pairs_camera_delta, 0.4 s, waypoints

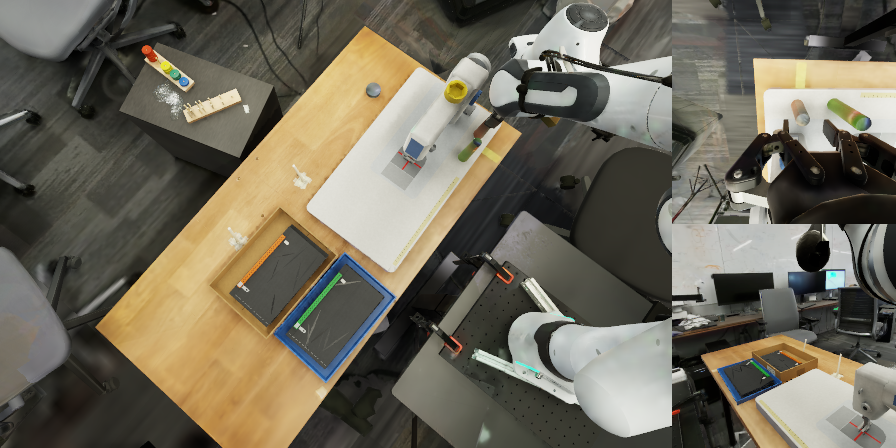R 414 -281 927, 0 19 98, -60 78 -15, 56. Camera 1007, 0 -19 -98

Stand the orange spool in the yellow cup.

position x=+2 y=+7 z=+37 rotation rx=+0.0 ry=+0.0 rz=+0.1 grip=+1
